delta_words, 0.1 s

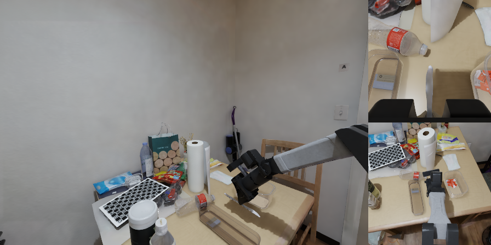R 230 445 578, -42 76 51, 75 -2 66, 8. Camera 525, -1 14 99, 100 4 0

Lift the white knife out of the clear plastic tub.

R right 3 down 31 away 4 tipnear 2 tipright 2 close 8
